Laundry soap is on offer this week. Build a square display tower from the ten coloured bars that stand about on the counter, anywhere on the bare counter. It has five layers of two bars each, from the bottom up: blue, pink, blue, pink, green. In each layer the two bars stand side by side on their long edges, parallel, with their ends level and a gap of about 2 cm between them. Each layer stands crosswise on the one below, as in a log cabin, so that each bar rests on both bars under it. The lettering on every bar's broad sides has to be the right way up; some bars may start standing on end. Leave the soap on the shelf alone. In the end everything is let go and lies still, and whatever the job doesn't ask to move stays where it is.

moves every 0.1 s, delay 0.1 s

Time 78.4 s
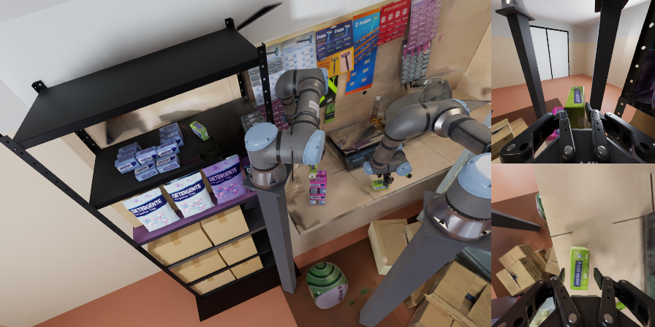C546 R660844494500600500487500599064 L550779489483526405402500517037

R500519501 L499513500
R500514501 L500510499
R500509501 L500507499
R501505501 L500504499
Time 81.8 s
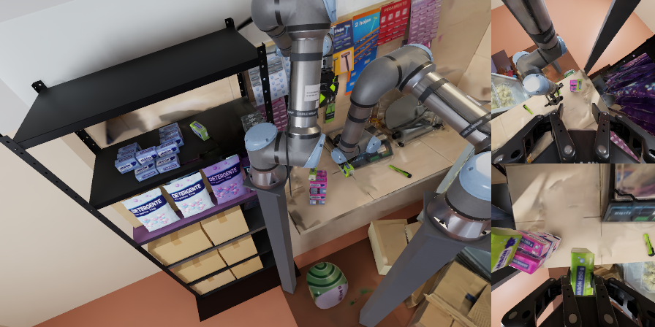C546 R593785486500600499597500523037 L564684508495596474402500517064

R410472488500536500490 L521417527524499496500
R427486490500528500490 L518444523518499497500
R442496493500520500490 L516466520513499498500
R462500497501513500490 L511482514508500498500
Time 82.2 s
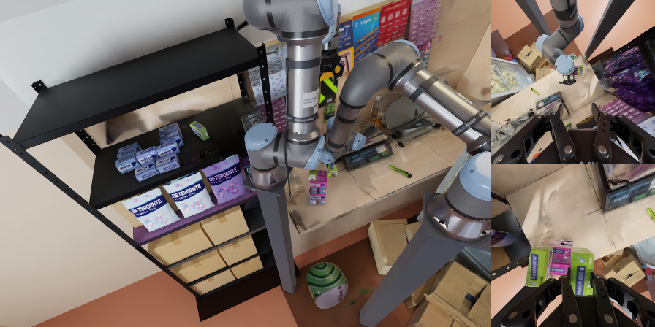C546 R572778483500600499600500492037 L569665514499600494401500517064

R476501498501507500490 L507492509505500499500
R488502498500504500490 L504496505503500499500
R494501499 L502497503
R497501500 L501498502
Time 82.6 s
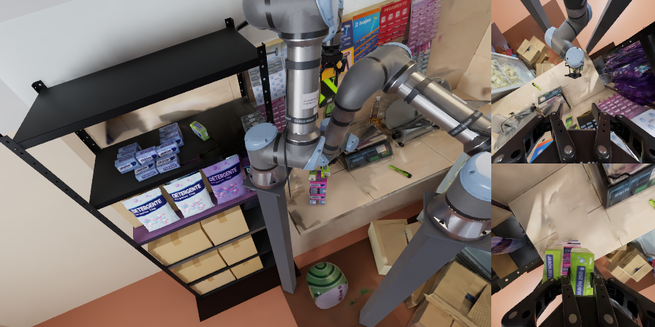C546 R565778483500600500599500484037 L571662516500600499401500517064

R498500500 L501498501
hold
hold
hold
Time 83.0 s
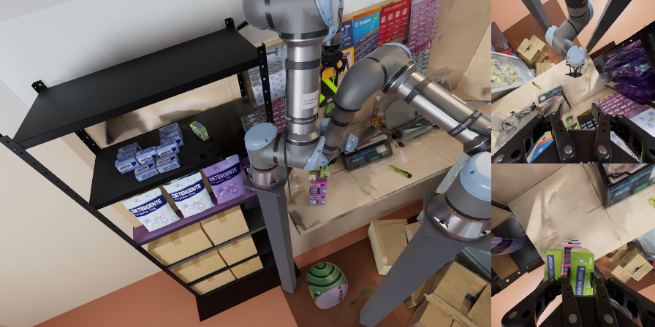C546 R564779483500600499599500483037 L571662517500600500401500517064

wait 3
R500505500
R500510500
R500515500
R500519500
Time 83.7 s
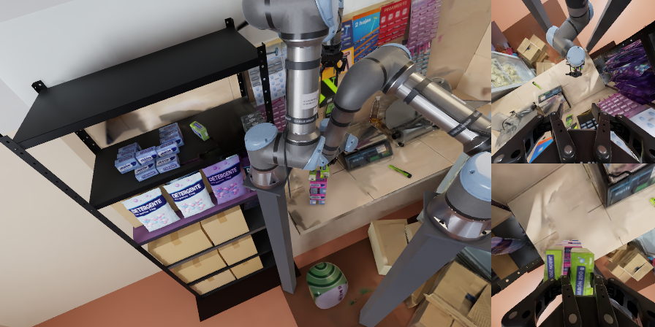C546 R564779483500600499599500483037 L571661517500600500401500517064

R500518500
R500516500
R500513500
R500510500
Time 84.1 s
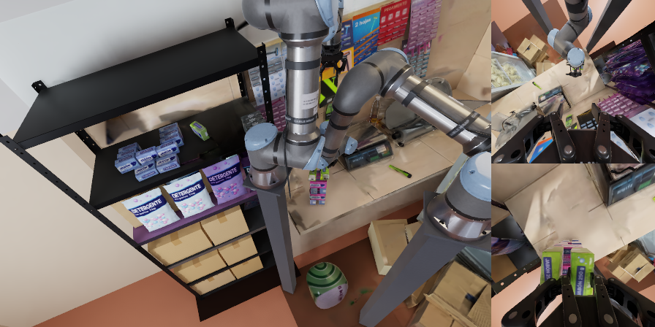C546 R564783483500600499599500483037 L571661517500600500401500517064

R500506501
R500504501
R500502501501500500514
R500501500501500500507
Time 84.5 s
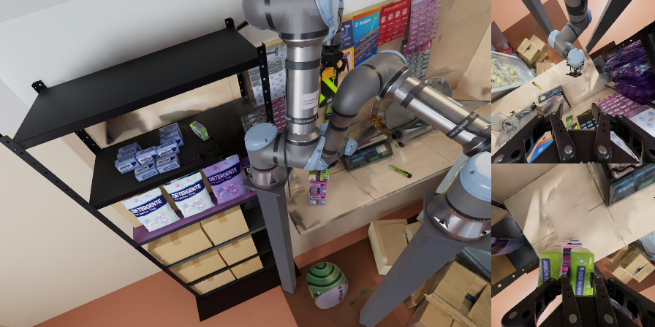C546 R564785483500600499599500483037 L571661517500600500401500517064

R500501500501500500507
R500501500500500500507
R501495499500500500507
R501489499
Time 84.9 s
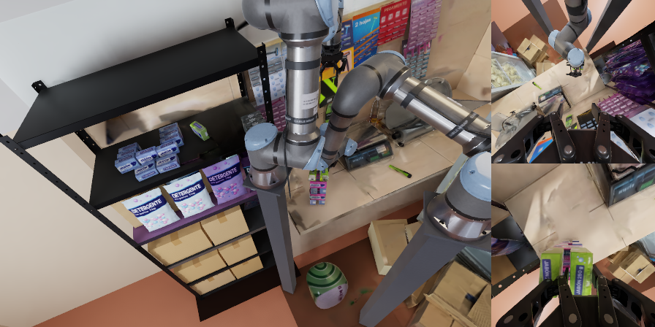C546 R564785483500600500599500483046 L571661517500600500401500517064

R501473499
R500457501
R503442494500500500520
R506433488500500500520
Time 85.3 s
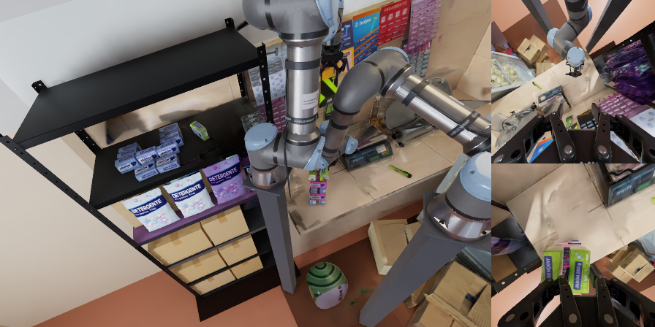C546 R565781483500600500599500483044 L571662517500600500401500517064

R510437479500500500520
R512445472500500500520
R512465474500500500509
R510482478
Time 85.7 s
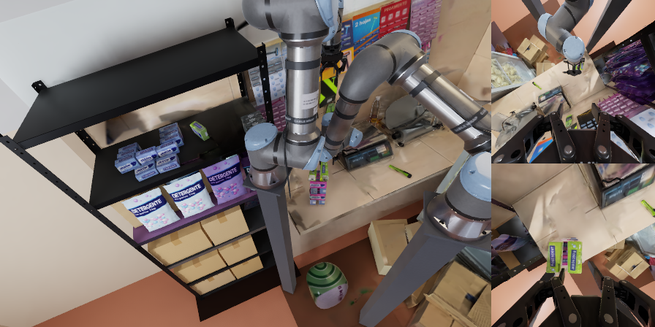C546 R567766478500600500599500483064 L571662517500600500401500517064

R506492486
R503497492
R501498496
R500498499
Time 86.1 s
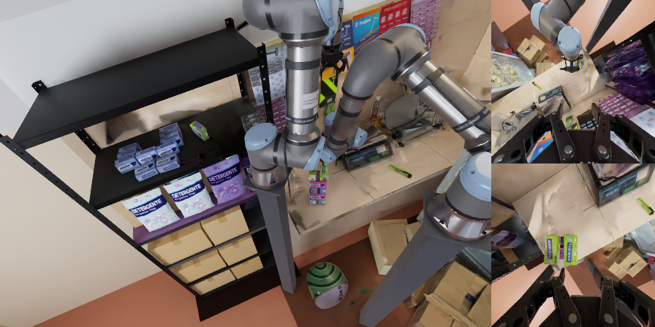C546 R569764474500600500599500483064 L571662517500600500401500517064

hold
R499498501
hold
hold
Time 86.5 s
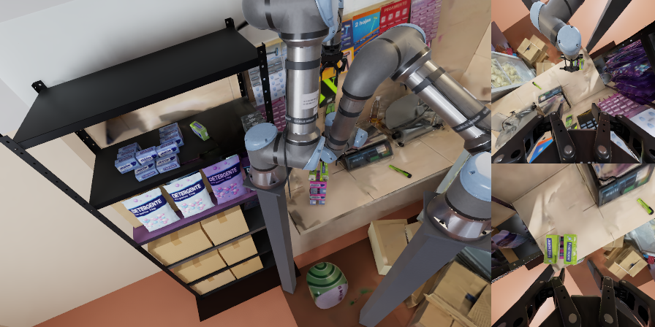C546 R569763474500600500599500483064 L571662517500600500401500517064

hold
hold
hold
hold
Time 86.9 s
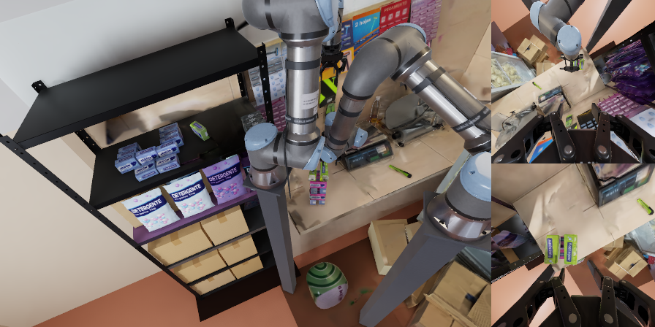C546 R569763474500600500599500483064 L571662517500600500401500517064

hold
hold
hold
hold
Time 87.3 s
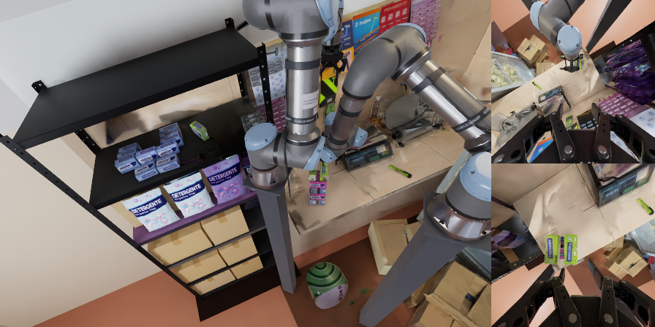C546 R568763474500600500599500483064 L571662517500600500401500517064

hold
hold
hold
hold
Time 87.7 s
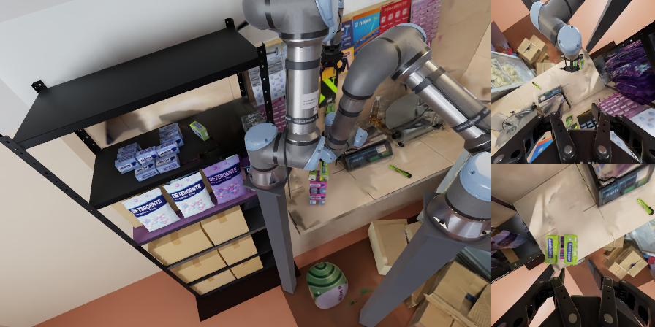C546 R568763474500600500599500483064 L571662517500600500401500517064

done
